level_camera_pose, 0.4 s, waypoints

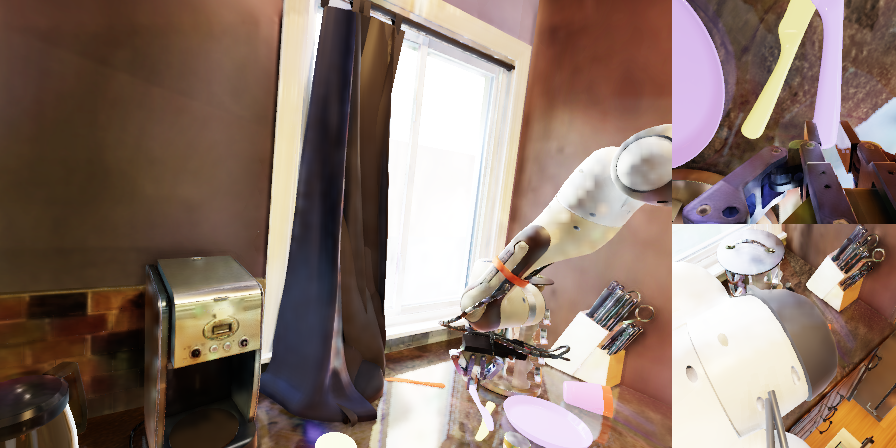R 400 476 814, 2 100 9, -98 0 19, 19. Camera 538, 1 10 100, 100 -8 0
R600619453502600509402500519019

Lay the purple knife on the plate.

R617603450505599513416497554000
